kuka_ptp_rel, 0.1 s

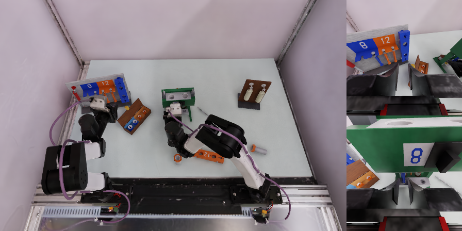R joints 58 130 57 66 54 6, 375 38 64, 99 7 -7, 7 -100 0, 26. L joints 9 79 13 61 20 1, 360 303 146, 98 -19 -6, -19 -98 1, 27. Camera -179 16 960, 51 2 -86, 1 -100 -1

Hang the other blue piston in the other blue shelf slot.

R: GRIP(25.8)
L: PTP_REL {A1 -0.44, A2 -1.66, A3 0.32, A4 -1.43, A5 2.06, A6 0.05}
L: GRIP(26.3)
